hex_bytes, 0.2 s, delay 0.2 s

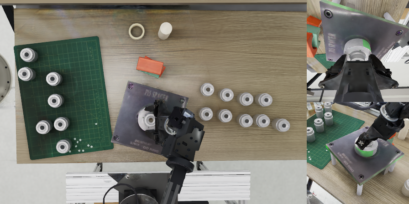R 32 741 -78, -41 91 -2, 0 -2 -100, 44. Camera 866, 5 100 -5, 100 -5 0

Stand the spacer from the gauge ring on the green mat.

8017FC7FB80296980626B
